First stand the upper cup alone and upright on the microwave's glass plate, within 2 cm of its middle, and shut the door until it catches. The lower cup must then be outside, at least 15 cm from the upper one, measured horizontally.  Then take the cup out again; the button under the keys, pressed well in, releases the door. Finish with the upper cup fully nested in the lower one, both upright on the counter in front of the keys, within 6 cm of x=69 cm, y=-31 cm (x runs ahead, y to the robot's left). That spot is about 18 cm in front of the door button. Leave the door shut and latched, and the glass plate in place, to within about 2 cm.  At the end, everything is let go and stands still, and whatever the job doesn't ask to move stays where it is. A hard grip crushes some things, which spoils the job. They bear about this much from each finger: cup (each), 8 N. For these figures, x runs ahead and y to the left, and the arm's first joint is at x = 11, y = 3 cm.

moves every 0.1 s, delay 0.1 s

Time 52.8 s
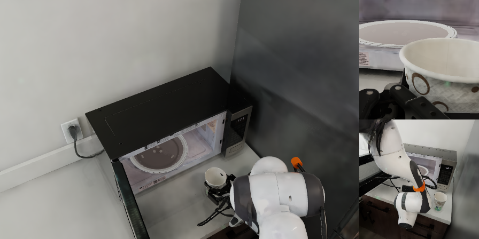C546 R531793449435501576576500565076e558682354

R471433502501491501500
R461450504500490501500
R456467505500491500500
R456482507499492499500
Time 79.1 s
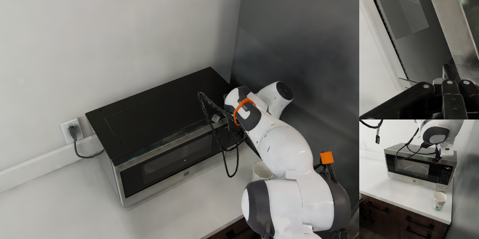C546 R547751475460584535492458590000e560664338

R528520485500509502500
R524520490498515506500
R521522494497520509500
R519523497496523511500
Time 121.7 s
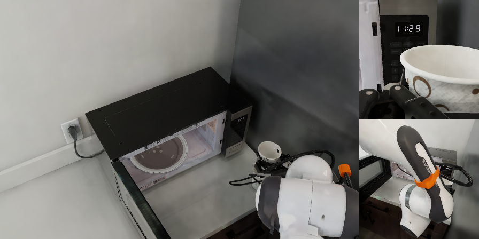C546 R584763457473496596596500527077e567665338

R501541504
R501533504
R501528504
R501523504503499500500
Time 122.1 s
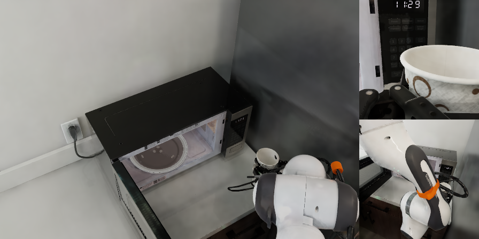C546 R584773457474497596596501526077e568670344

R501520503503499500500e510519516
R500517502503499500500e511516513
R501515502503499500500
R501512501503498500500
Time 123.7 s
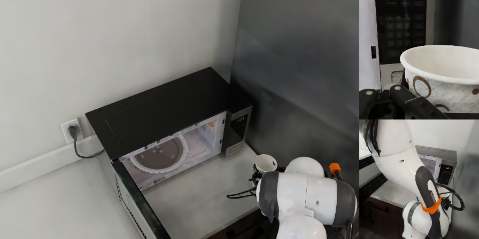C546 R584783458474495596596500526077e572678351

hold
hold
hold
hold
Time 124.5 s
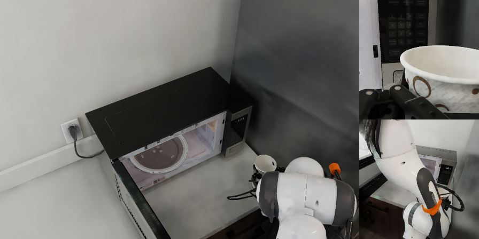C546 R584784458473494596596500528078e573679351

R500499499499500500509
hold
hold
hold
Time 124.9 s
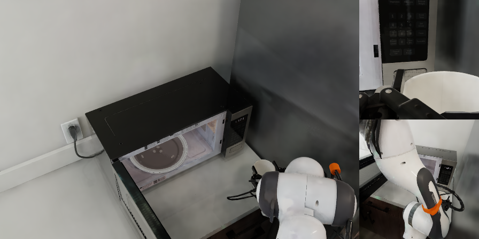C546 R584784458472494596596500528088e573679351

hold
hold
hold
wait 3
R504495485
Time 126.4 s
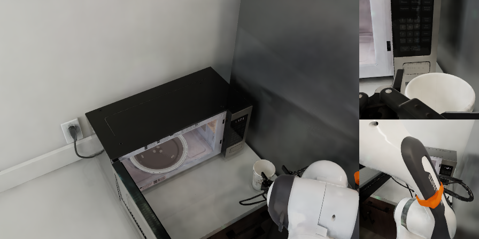C546 R588771443465510593593499536088e573663333

R465435480488485487490
R458450475492484486490
R454468471496483486485
R452480471499483487493
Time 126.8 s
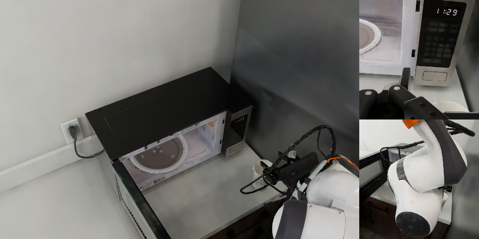C546 R580751439454528584586490551077e569651310

R460489476500486490494
R460491477501486490492
R459490477501485489492
R463490481502487490494
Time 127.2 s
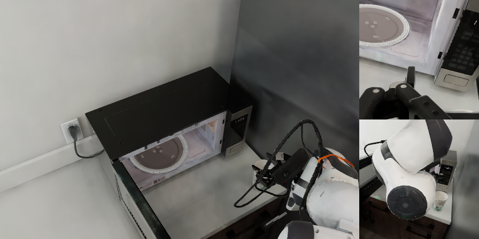C546 R569747431445535576575480563066e567648299

R460487480502486489492
R458485478502485489492
R463487480502486490494
R461486478502486490493
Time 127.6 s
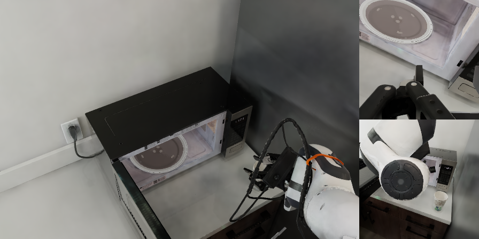C546 R559743425440542568561470573054e566647291

R459486477501485489493
R462488479501487491493
R460487478500487491492
R458487476500486490492
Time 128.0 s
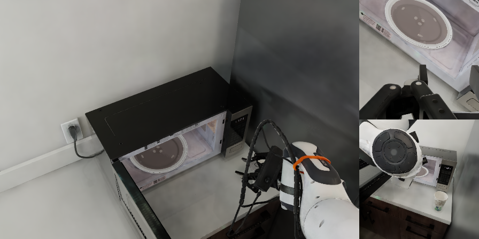C546 R549739419436548560546461580047e565647282

R463490479500487491494
R460488478500486491492
R459488476500485490492
R463491479499487492494
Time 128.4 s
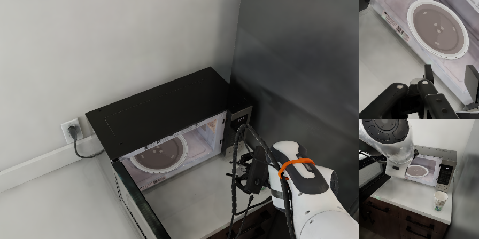C546 R540736413435555552528455584034e563648275

R459491477499487491493
R457491476499486490493
R460493477498487491493
R457493476498487491494
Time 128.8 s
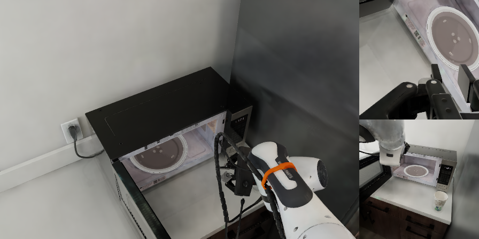C546 R530732407436563544511451586024e562649268

R456494474497486490494
R457496475496487491494
R454497474495486490494
R452497473494486490494
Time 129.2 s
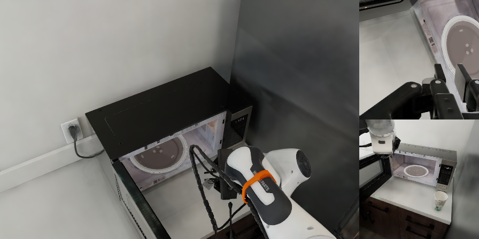C546 R520730401440571537493450586017e560651263

R454497475494487491500
R452496475493486490495
R451496475493486490495
R452496476493487490500
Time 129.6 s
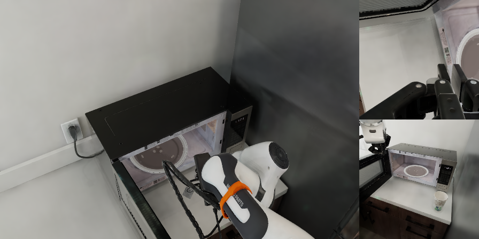C546 R508729394447580529476454585009e558652260

R451496476493487490495
R450497474492487490495
R450497473492487490500
R448499473492489492500e499495516
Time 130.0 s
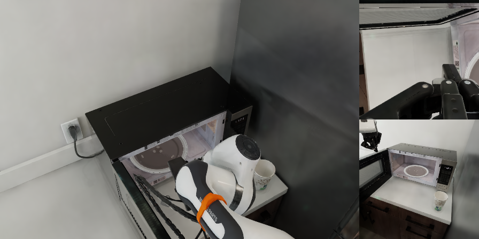C546 R495728387457588521459460582002e555652259

R448501474492491495500e500494517
R447503474492493496500
R458505479492494498498
R458506479492496499498
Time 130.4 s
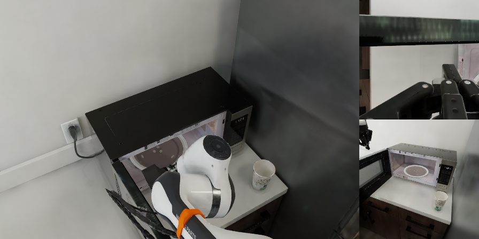C546 R484727380461590518452463580002e555653258

R456506478492497501498
R450507475493498501498
R456506479493498502498
R458515481494498502498
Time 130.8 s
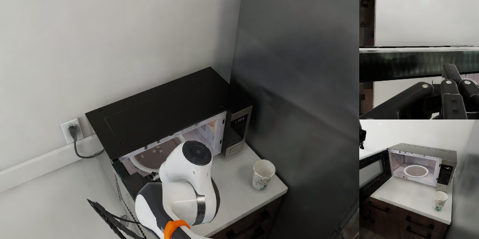C546 R474728374463591516450466579002e554653259

R459524483494499503498
R460529484494499503498
R468535487494499503498
R478535490493499504498
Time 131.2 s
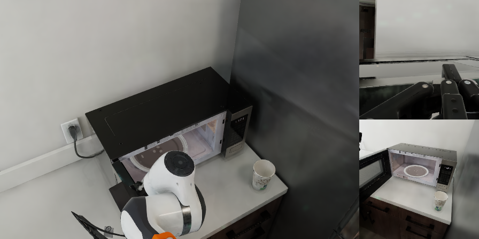C546 R465734370464592516449466579002e553652261

R485532493493499504498
R488528494494499504498
R487523494494498504498
R486520493495498504498
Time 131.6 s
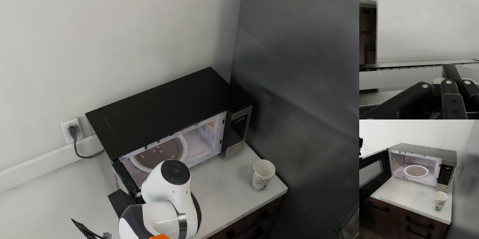C546 R465741371464592516450467580002e552651264

R486518492495498504498
R486517492495498504498
R487516491495497504498
R487516492495497504498
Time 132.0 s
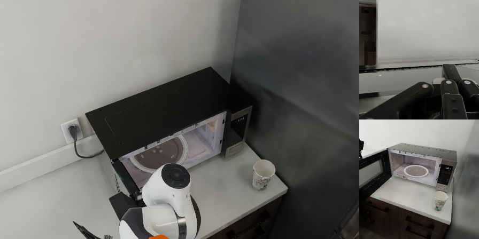C546 R465744371464592516450467580002e551650266

R487514492495497504498
R487512492495498504498
R486509492494498503498
R486508491495497503498
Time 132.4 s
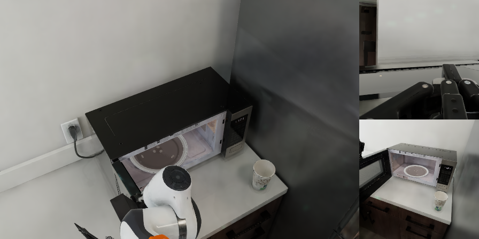C546 R466746371464592516450467580002e551650267

R486507491495497503498
R486506492495498503498
R488505493495498503498
R491503496496498503498
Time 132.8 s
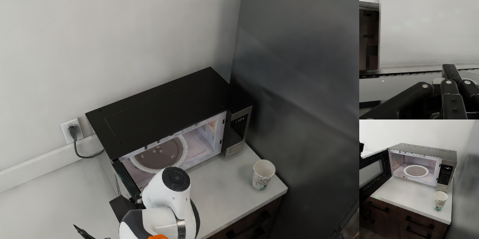C546 R464748369463592514450468580002e551650268

R493500499498499502498
R496498501
R499497501
R500498500
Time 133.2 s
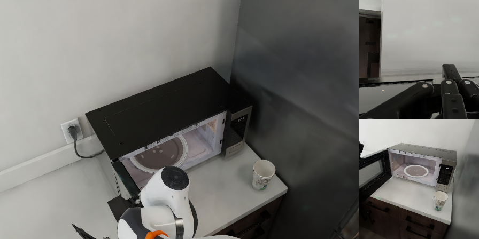C546 R462749369461591511449469580002e551649270

R502499500
R502499499
R502499499
R502500499
R502500499
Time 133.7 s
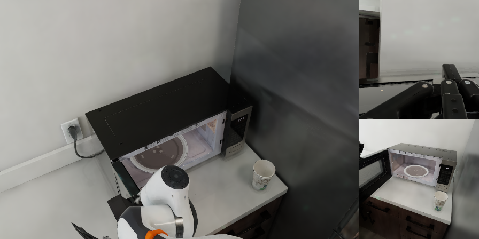C546 R462748369460591511450468580002e551649270

R502500499
R502500499
R502500499
R516501504500501500498
R530503509500502500498
R542504513501503500498
R536503510
R539503509501504500498
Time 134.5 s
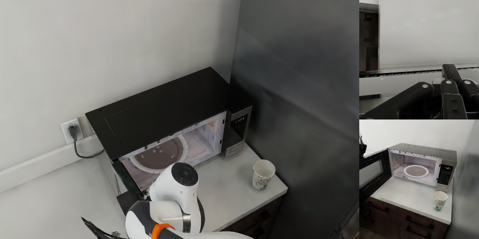C546 R468749373460591512451468581001e552649270

R544504509501505500498
R550504510501505500498
R542504508501504499498
R543503510502504499498
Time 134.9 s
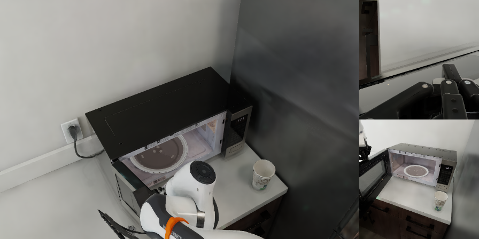C546 R480749377459590514456467583002e554650267

R544502511502505499498
R548501513502506500498
R539501510501505500498
R540502513501505500498
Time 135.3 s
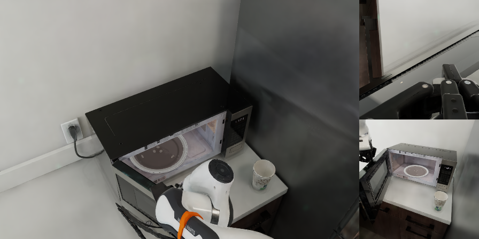C546 R490750381459590517460465585002e555650266

R541502516501505500498
R544502519501505500498
R537502515501504500498
R537502518501504499498
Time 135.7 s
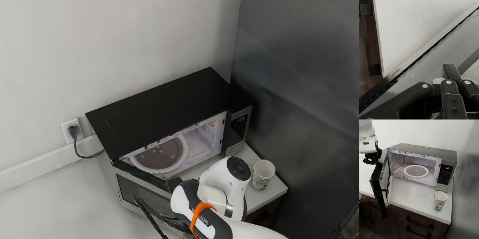C546 R500750386459589520464464586002e556650266

R537503521501504499498
R540503525501504499498
R533504521501503499498
R534505527501504499498
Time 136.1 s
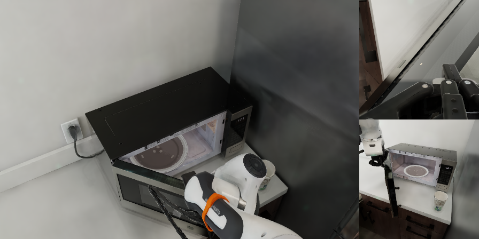C546 R510749391459588523469462587002e556650267

R533505532501504499498
R536504538501504499498
R529504534501503499498
R530504538501503498498
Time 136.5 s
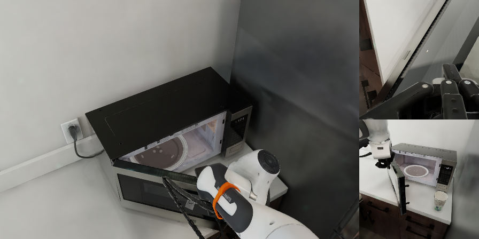C546 R519750397458587526473461588002e556649271

R530505541501504498498
R533505546501504498498
R528505539501503498498
R529506541501503498498
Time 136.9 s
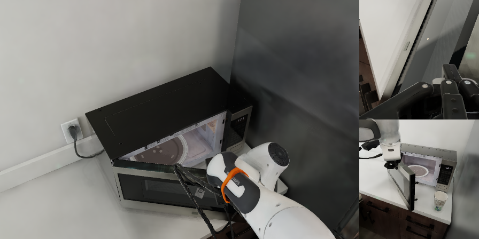C546 R527750406458586528477460589002e556648279

R529506544501503497498
R530505548501504497498
R525505541500503497498
R524506544500503498498
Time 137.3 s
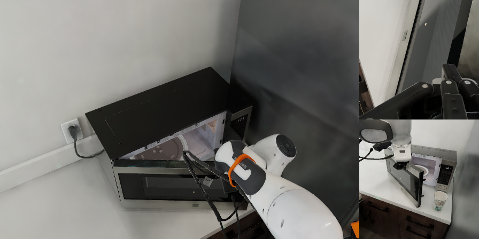C546 R533750416459586530480459589002e557647287

R524506546501503498498
R526506551501503498498
R522506543501502497498
R522506545500503497498
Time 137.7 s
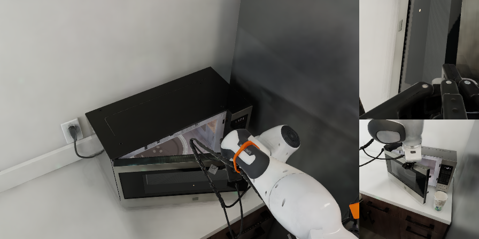C546 R539750426459585532484458589002e559648297

R521506548500503497498
R522506553501504498498
R518506545500504498498
R517506547500504498498
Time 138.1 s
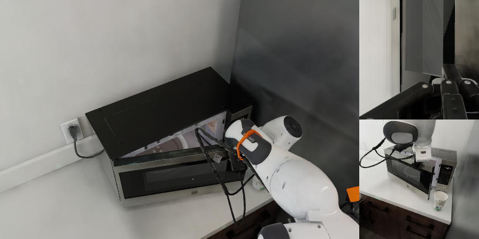C546 R543750437460585534485457589001e560649306

R516506549500504498498
R516505554500505499498
R514505546500504499498
R512506548500504499498
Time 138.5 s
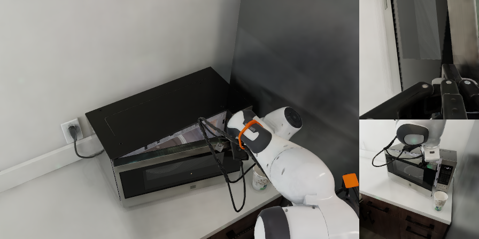C546 R546750449460584536488456589001e561652315

R509506550499504499498
R508505554499504499498
R502505557499503499498
R497506555499503499498
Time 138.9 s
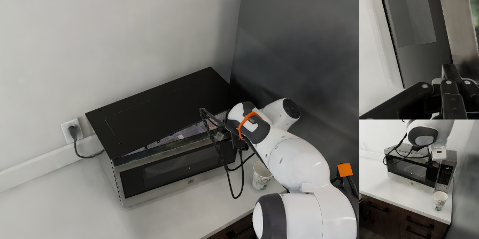C546 R548750463461584538491455589001e563657326

R492507551
R493507538
R494506532
R496505527
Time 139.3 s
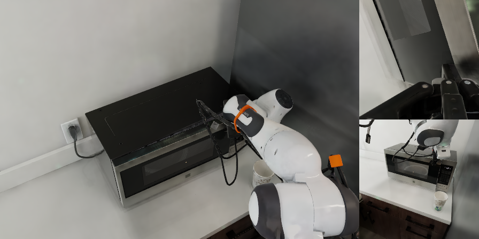C546 R546751472462584539491455589001e563661334

R495502528
R493501532
R492501534
R492501536502503499498
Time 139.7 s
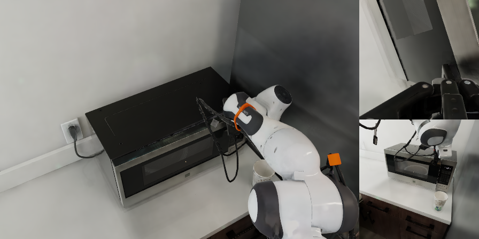C546 R545752474461585535490458590001e563663336

R492501536502503499499
R493504533
R493504532502503500499
R492503532502503500499
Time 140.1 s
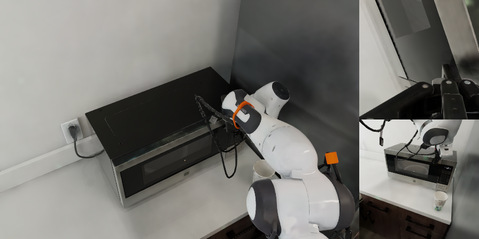C546 R545752476462586535489458590001e563665339

R500500500500500500498
hold
hold
hold
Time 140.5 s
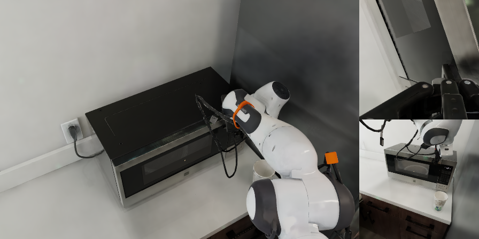C546 R545752476462586534489459590001e563665338

R508495489501501500498
R516489477502502500498
R518488474502503500498
R517477466502503500535
R514468461502503499535
R507458460502502499540
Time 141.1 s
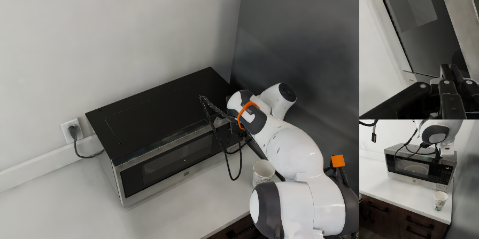C546 R549748472462585536491458590009e563661333

R501452460501501500540
R499465467500501500540
R500481475498501500540
R502496483497502500540
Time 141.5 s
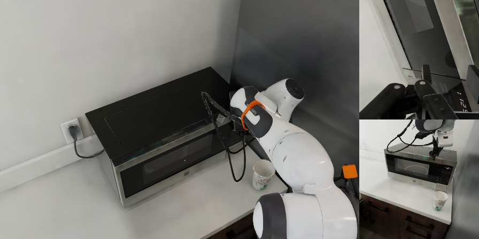C546 R549735464462584539491454588046e563655323

R504504488497502500538
R504506492497502500528
R504504493498502500519
R503502495498501500510
